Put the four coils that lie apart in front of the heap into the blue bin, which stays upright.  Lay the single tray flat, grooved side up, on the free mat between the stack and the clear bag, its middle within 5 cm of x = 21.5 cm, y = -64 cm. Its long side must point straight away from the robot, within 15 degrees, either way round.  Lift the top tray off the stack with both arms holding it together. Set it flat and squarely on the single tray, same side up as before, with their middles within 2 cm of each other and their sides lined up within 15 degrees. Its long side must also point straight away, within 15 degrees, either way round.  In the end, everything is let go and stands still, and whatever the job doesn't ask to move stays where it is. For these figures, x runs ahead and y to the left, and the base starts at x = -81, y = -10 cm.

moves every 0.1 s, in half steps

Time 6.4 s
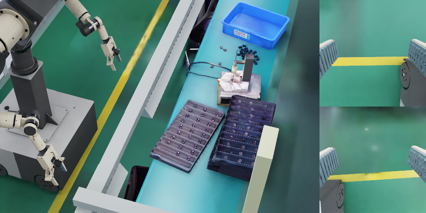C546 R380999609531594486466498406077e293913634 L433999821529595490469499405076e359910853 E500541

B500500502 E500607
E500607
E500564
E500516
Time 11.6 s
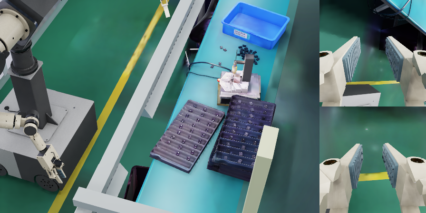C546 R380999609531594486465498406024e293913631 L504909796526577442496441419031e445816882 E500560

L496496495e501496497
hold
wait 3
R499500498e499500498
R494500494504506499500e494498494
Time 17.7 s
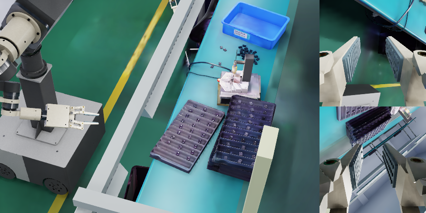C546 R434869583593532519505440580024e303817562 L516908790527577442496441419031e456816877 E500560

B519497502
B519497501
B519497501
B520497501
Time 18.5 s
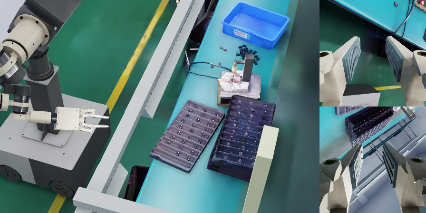C546 R444869579593532519504440580024e313817557 L525908787527577442497441419031e466816873 E500560

B519497502
B519497501
B520498501
B520498501
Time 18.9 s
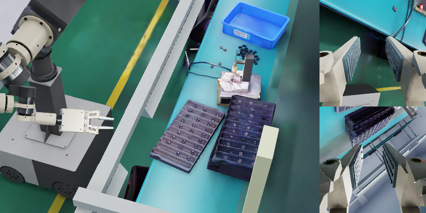C546 R449869578593532519504440580024e318817555 L530908785527577442497441419031e470816871 E500560

B520498501
B519497501
B519497501
B519497502
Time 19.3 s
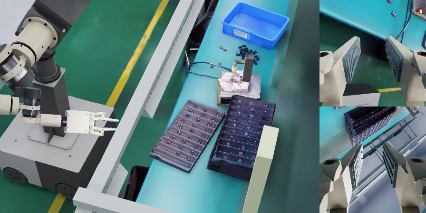C546 R454869576593532519504440580024e322817553 L534908783527577442497441419031e474816870 E500560

B519497502
B520498501
B520498501
B520498501
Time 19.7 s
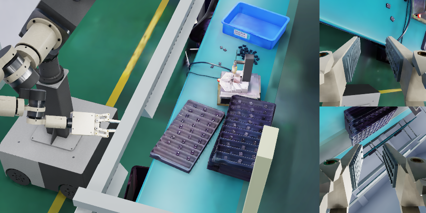C546 R459869574593532520504440580024e327817551 L539908781527577442497441419031e478816868 E500560

B519497501
B519497501
B519497501
B519498501
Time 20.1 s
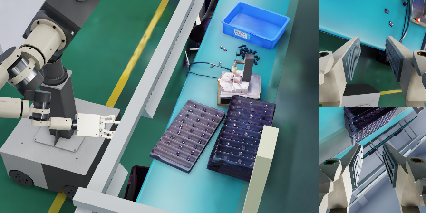C546 R463869572593532520504440580024e331817549 L542908780527577442497441419031e482816866 E500560

B519498502
B520498501
B520497501
B520497501
